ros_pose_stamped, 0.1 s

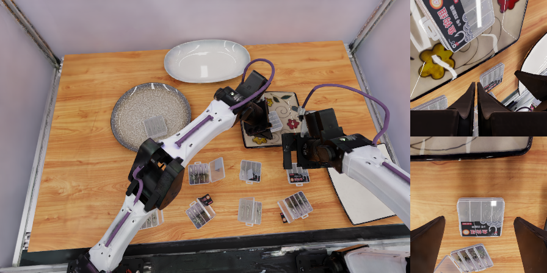R 290 -251 48, 35 1 -94, 3 -100 0, 86. L 373 -164 71, 10 -61 -78, -2 -79 62, 0. Camera 50 43 795, 40 -1 -91, -2 -100 0
right_pose: {position: {x: 0.2898, y: -0.2507, z: 0.0485}, orientation: {x: -0.984, y: -0.016, z: -0.179, w: 0.001}}
right_gripper: {position: 0.0865}
left_pose: {position: {x: 0.3735, y: -0.1638, z: 0.0714}, orientation: {x: 0.944, y: 0.009, z: 0.050, w: 0.326}}
left_gripper: {position: 0.0000}

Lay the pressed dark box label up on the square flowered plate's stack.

right_pose: {position: {x: 0.2821, y: -0.2505, z: 0.0296}, orientation: {x: -0.986, y: -0.017, z: -0.165, w: 0.003}}
right_gripper: {position: 0.0871}
left_pose: {position: {x: 0.3758, y: -0.1640, z: 0.0899}, orientation: {x: 0.938, y: 0.001, z: 0.062, w: 0.342}}
